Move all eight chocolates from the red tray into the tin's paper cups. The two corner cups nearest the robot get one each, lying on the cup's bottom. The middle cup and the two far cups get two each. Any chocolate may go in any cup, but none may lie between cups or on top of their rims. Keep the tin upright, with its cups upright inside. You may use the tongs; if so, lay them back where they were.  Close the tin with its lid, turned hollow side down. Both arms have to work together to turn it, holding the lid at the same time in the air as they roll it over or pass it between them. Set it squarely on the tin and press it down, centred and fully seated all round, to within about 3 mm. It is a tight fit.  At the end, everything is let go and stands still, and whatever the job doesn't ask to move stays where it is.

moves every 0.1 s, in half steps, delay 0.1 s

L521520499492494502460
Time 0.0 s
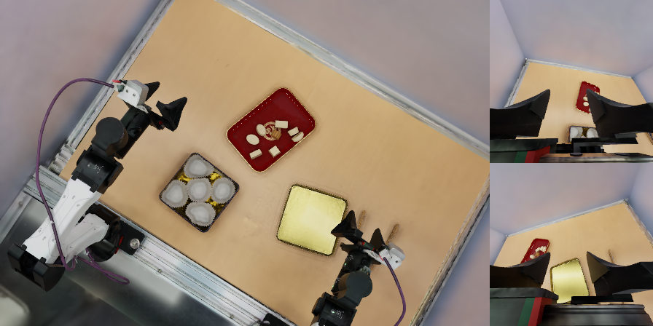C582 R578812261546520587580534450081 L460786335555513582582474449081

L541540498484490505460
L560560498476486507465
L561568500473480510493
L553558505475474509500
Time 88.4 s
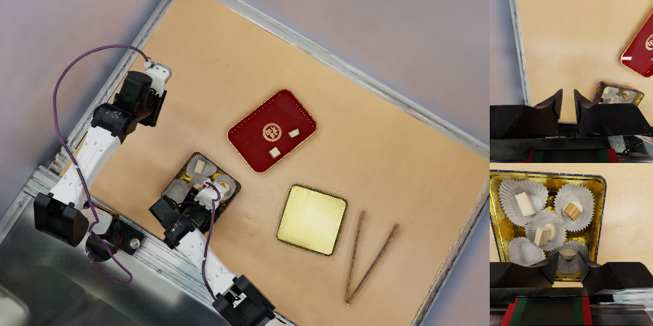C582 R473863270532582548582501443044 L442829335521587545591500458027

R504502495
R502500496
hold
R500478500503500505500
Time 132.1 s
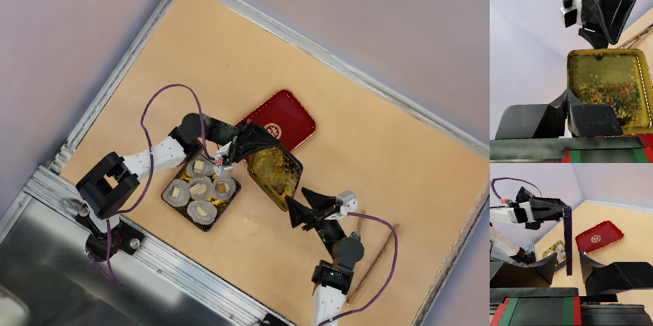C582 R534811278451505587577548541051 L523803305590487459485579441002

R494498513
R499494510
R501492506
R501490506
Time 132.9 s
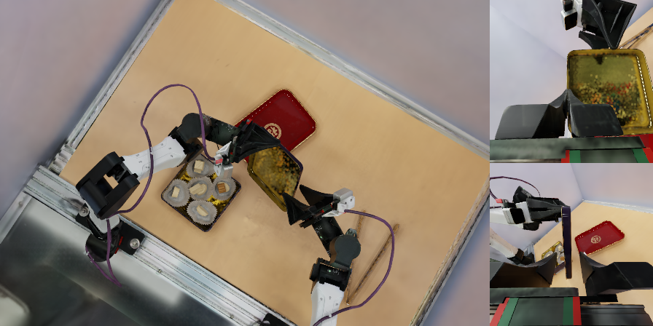C582 R533812280451505587578548541051 L523803305590487459485579441002

R499492503
R501494502
R501494502
R501494502
R501494502
R501494502
R501494502
R501494502
R501494502
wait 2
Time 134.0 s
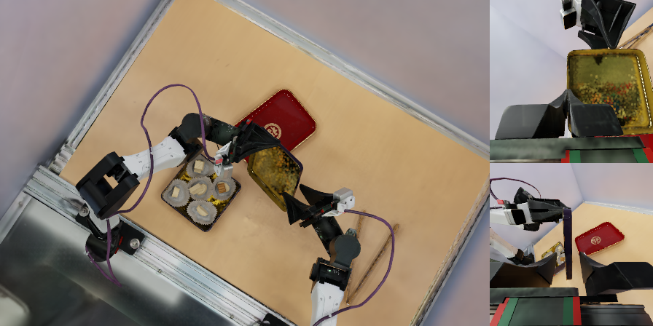C582 R533811280451505587578547541051 L523803305590487459485579441002

hold
R500502500500500500460
R500502500500500500460
R500502500500500500460
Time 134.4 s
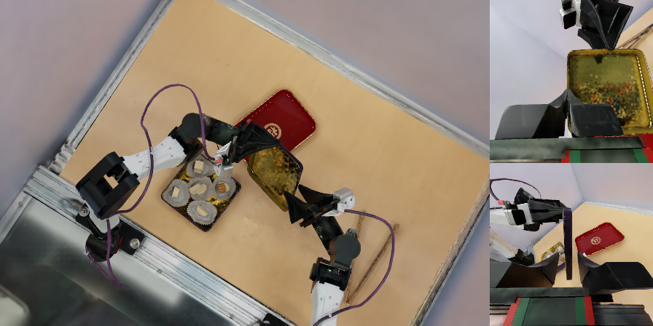C582 R533811280452504587578547541028 L523803305590487459485579441002

R500500500500500500485
R499500498500498500485
R499500498500498500485
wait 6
L499500498500500500524
L499500498500500500524
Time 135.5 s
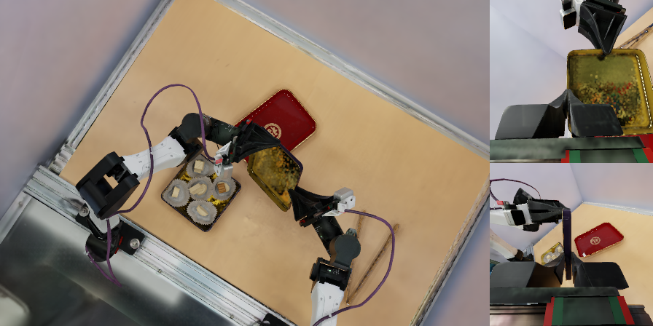C582 R533811281452504588578547541015 L523803305590487459485579441003

L499500498498500501521
hold
hold
hold
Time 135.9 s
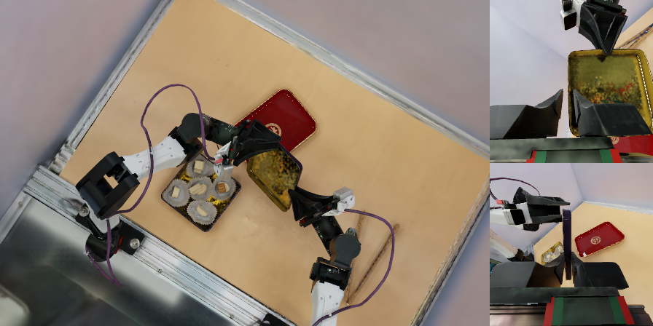C582 R533812280451505587578548541015 L523803305590487459485579441024

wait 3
L481486493
L463474485
L441458496
L424448510498498504500
R504498502 L424452518496500505500
R496500500509500495490 L425474520484492517500
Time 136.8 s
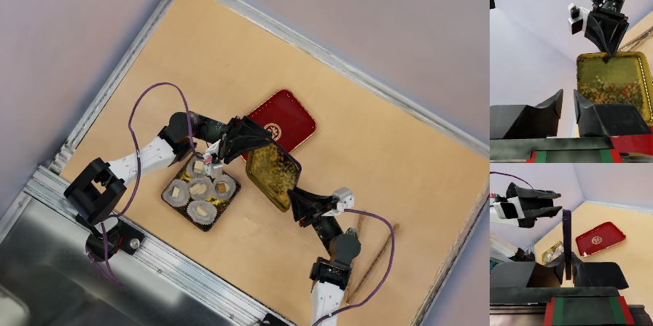C582 R533811280450505587577548542015 L516795307592485462489581442024

R485502498516496488490 L431496517475486527500
R472504496527492479490 L437514513465480535500
R457512491536488471490 L444522516463474539500
R448524488538484467490 L456540520461470540500
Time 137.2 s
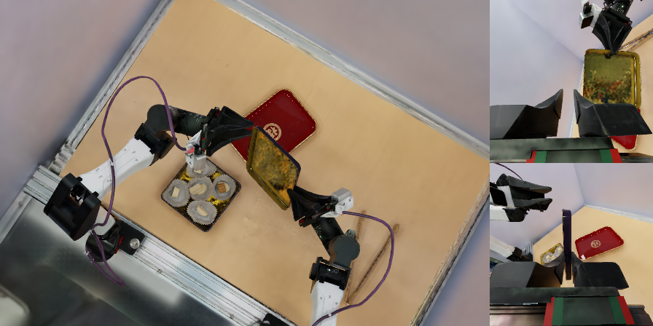C582 R531809280448499586579538548015 L504787311596491473489575435024

R447530486542482465490 L463556523458466542500
R450530488543482464490 L466558525460464541500
R450530488545484463490 L468550524463464539500
R449528487545484463490 L469540522469464538500
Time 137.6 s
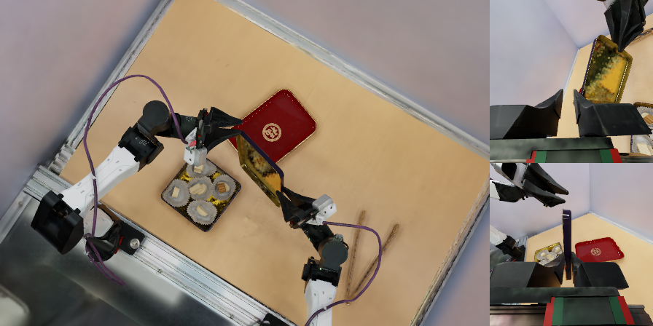C582 R524811279441493580578519560015 L500793314599504487487560421024

R451524486545484463490 L469538519471464537500
R453526484545484463490 L472540515470464535500
R453528484545484463490 L472542512470464535500
R452534483545484463490 L476542507470466535500
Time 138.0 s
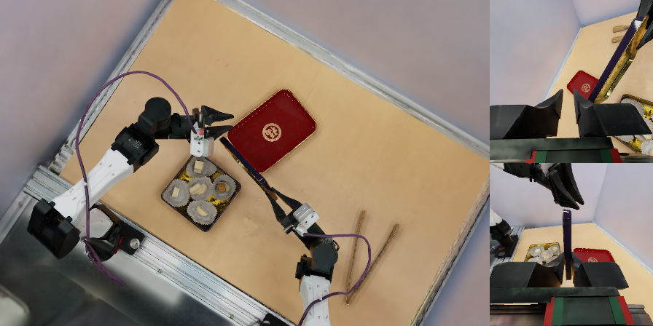C582 R517812278432487572573493568015 L495799318598521505495547412024

R452536483544484461490 L479540504469466533500
R453536482543484464490 L479540504468466532500
R453536482543484464490 L482544504468464532500
R453540482543484464490 L483550506465464531500
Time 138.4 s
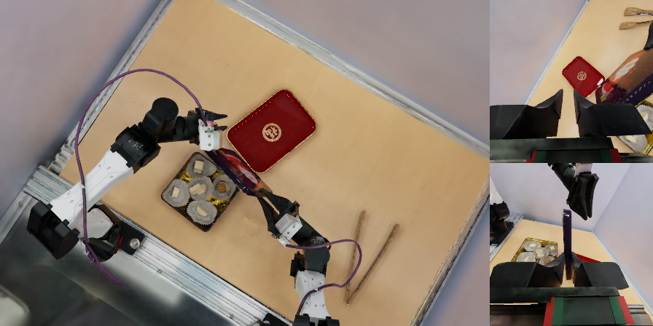C582 R511814277423485562563467570015 L492804320591538518504535406024

R453544482543486464490 L485554507463464532500
R455544481543486464490 L484558505463464532500
R455546481541486463490 L484558505464464534500
R456550482541484463490 L485556502466464533500
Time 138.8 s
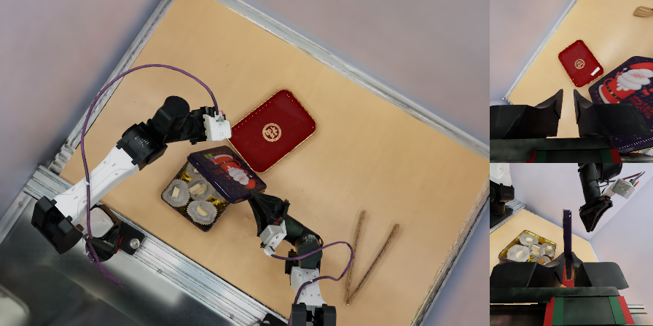C582 R503817276415486550548440564015 L489812322577557527517521404024

R456552482539484464490 L485554502466462533500
R457560484537484465490 L484554501467462530500
R457558487537484465490 L484552501467462530500
R458558489539484464490 L483552499467462530500
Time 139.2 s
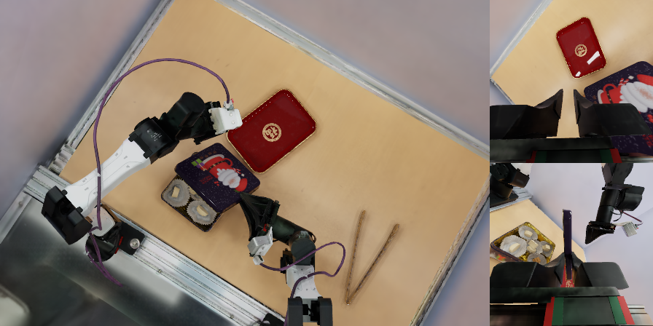C582 R498820274409490541533422554015 L486818323564571530530513405024

R459558490538484462490 L485552498467462530500
R460558492538484462490 L485552495467462530500
R460560492536484464490 L485552495465462531500
R459562490536484464490 L484552493465462531500
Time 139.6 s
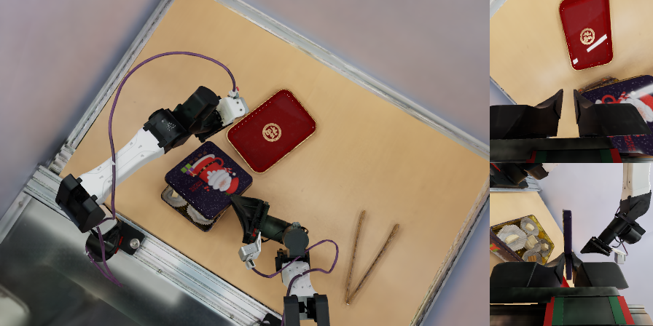C582 R493824273405497532516409537015 L484825325546584529545506411024

R458564489536484464490 L484552493466462533500
R461572486533484466490 L480550491467464530500
R466578486528486469490 L481544488470468528500
R473580486521488473490 L483538487474472523500
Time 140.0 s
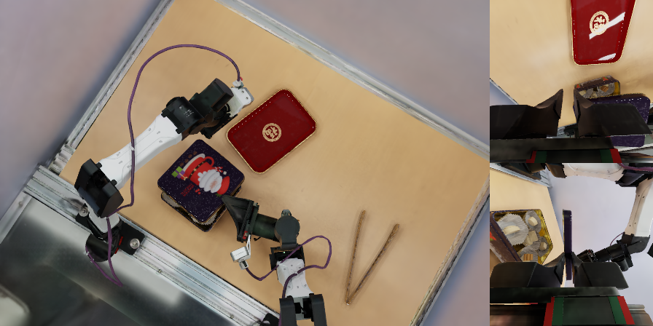C582 R487829273404506526499402518015 L482832326528593523559502419024

R481572488511492479490 L487524487482480516500
R488564491503496486490 L491514489487486510500
R493554493501498490490 L495508489491492505500
R493550493499498494490 L500504493494496501500
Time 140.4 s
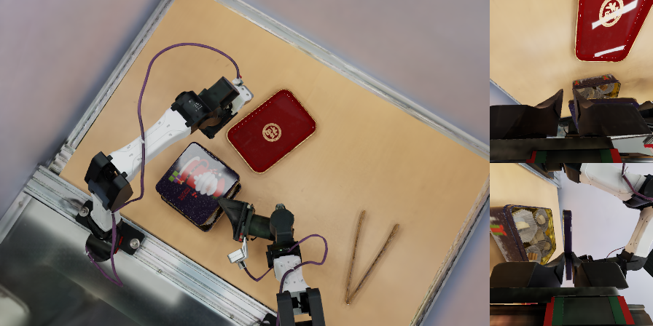C582 R485836272403512523490401510015 L480836325519597518566501425024

R493548493 L503506493
R492544491 L504506495
R492540491 L504506495
R492538491 L505504497
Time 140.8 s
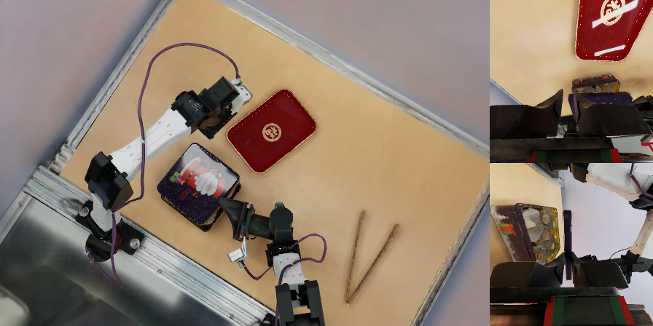C582 R485840272403513522489401510015 L480836324518597517567501426024

R493534488 L503502498
R493530488
R492526486
R493524485
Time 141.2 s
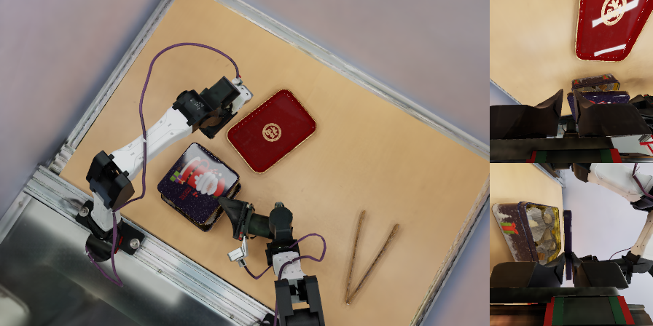C582 R485841273403513522489401509015 L480836324517597517567501426024

R493526485495498496490
R493528485493500497490
R496526486493500497490
R497526488492500498490
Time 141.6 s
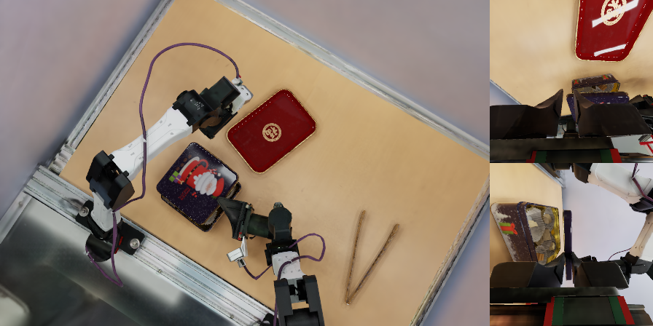C582 R484842272403513522488401508015 L480836324517597516567501426024

R501516490
R501508494
hold
hold
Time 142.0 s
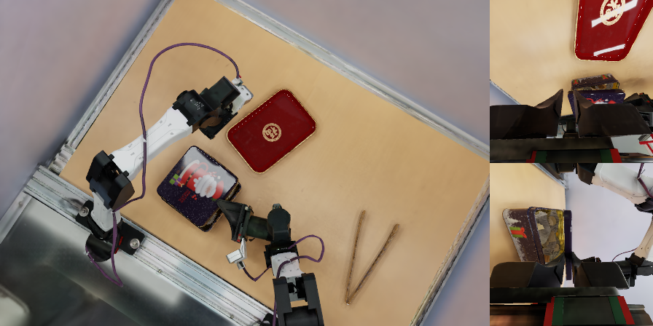C582 R484845271403514522488401510015 L480836324518597516567500426024

hold
hold
R497492499496498493490
R494488499491498485490
R494488499488498484490
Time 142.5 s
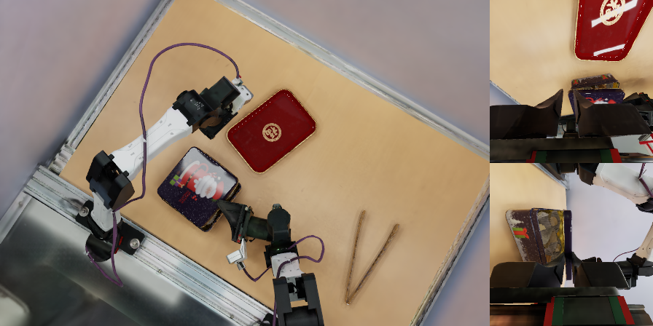C582 R484846270404516521486402513015 L480836324518597516567500426024

R494480506493498485490
R500492507496498490490
R502510503496498493490
R502504503
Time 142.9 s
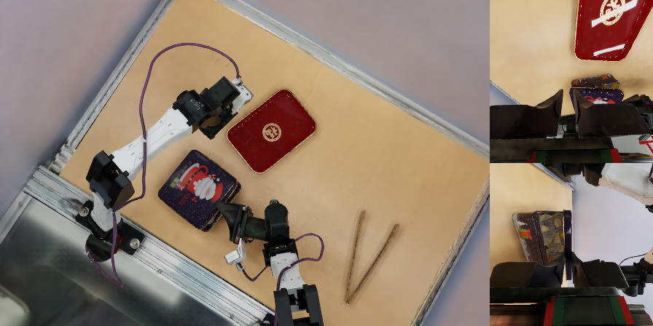C582 R484846270405524520480404517015 L480836324518597516567500426024

R504498502503498501490
R509500499
R511500498
R512506497501500506490
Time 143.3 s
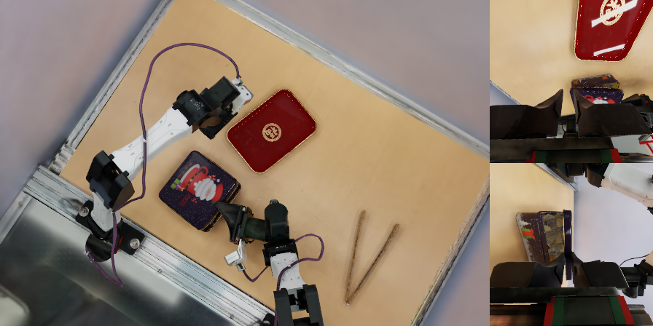C582 R484847269405525519478404516015 L480836324518597516567500426024

R512510493502498508490
R512512493502498508490
R510506494500498507490
R509504495494498506490
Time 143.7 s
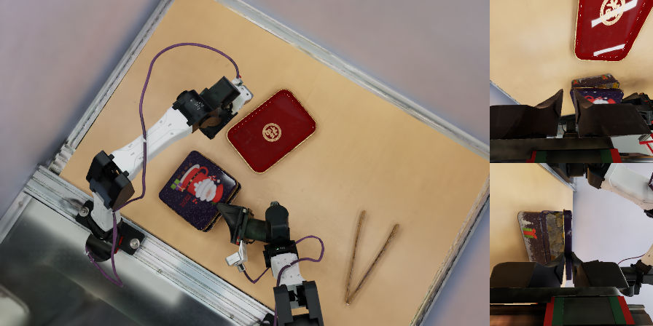C582 R484848269405523520479403511015 L480836324518597516567500426024

R507502496493500504490
R508502498493500504490
R508502498493500504490
R508502498493498504490
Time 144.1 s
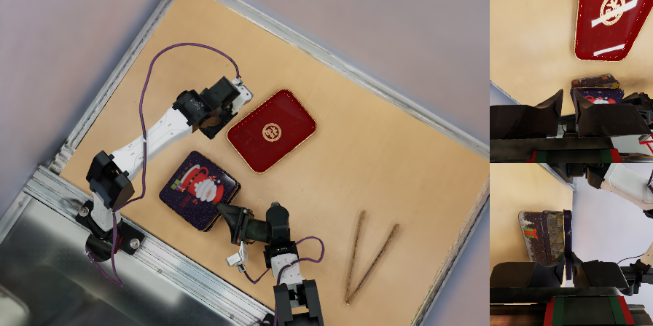C582 R484848269404522520480403511015 L480836324518597516567500426024

R505502497495498503490
hold
hold
hold
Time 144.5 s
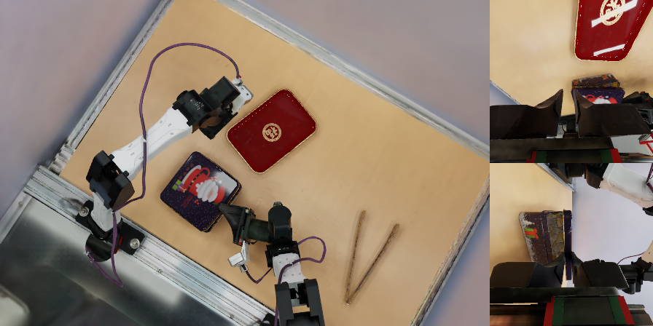C582 R485848268404521519481403513015 L480836324518597516567500426024

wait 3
R500506500502500503490
R502510499504500507490
R501514497505500509490
R502514496508500509490
R502514496508502509490
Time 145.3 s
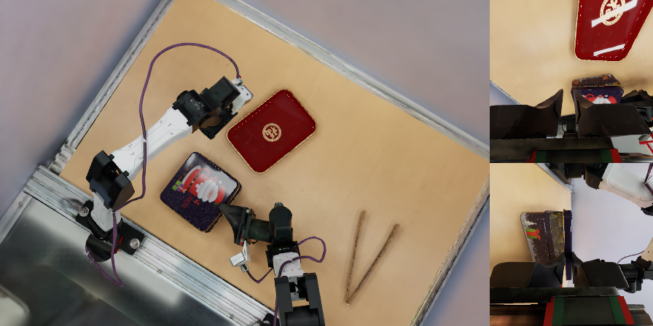C582 R485850268403517519485402511015 L480836324518597516567500426024

R502516496508502509490
R502510496507502507490
R501506497503502505490
hold
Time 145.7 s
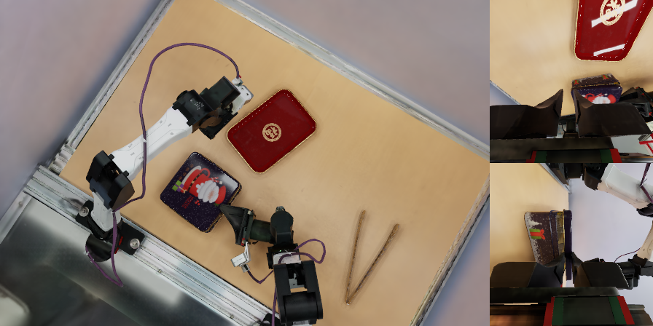C582 R486852268403512519489401508015 L480836324518597516567500426024

hold
hold
hold
hold
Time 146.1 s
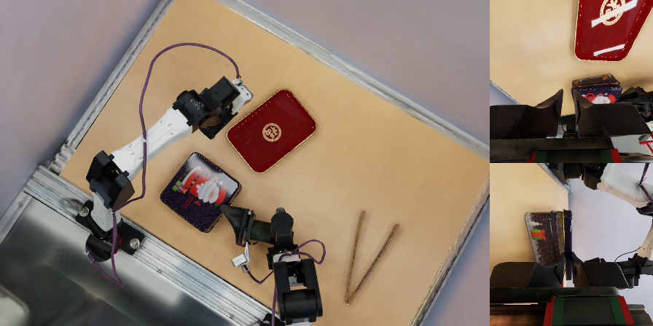C582 R486852268403512519490401509015 L480836324518597516567500426024

hold
hold
hold
hold
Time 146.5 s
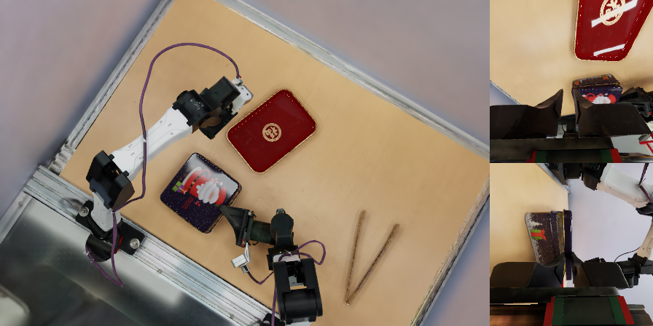C582 R486852268403512519490401509015 L480836324518597516567500426024

R502498503502502499514
R502498503502502499507
R502498503502502499506
R501502502
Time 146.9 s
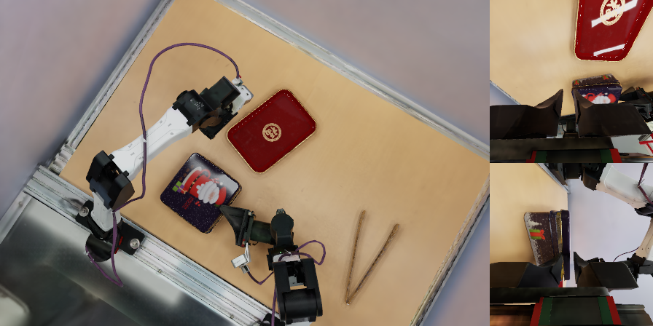C582 R486852268403511519490401508023 L480836324518597516567500426024

hold
hold
hold
hold
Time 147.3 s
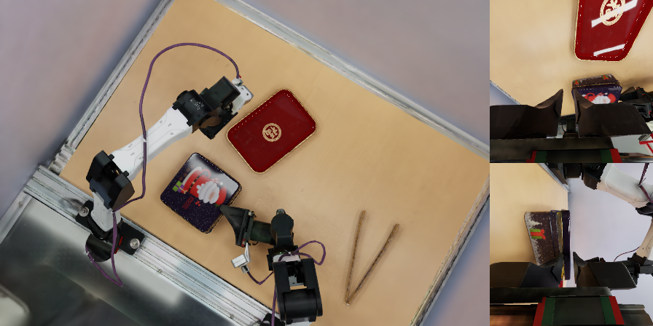C582 R486852268403512520490401508022 L480836324518597516567500426024

hold
R509498495 L499504475500506500500
R516496488 L496508451500512500500
R522496482 L493514424500520500500
R525494480 L493512405502526499500
R521494480 L499508414503526498500
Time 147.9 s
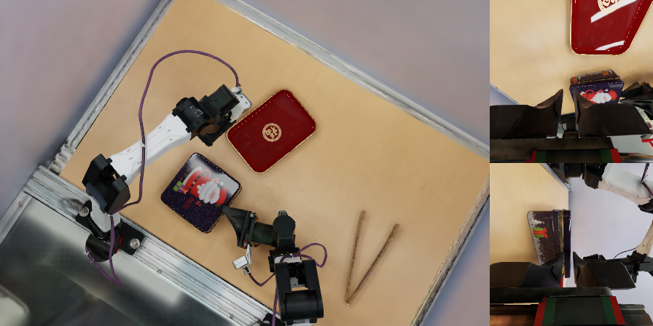C582 R488852267403512521489401508021 L479838317517598514564500423024

R518488480 L500510416504528495500
R517480478499494503500 L498514417502528496500
R515474479501494502500 L496520420502526499500
R517460478498494504500 L495518416502528499500
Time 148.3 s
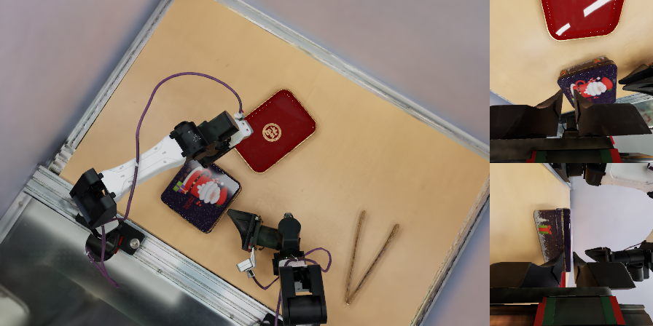C582 R491852265404513523489401510021 L478839304519597512554500416024

R516456476493494504500 L497518419502526499500
R513454475491494505500 L494518422502526499500
R508466479491494505500 L494514445502518499500
R502486480490492504500 L496514455502516499500
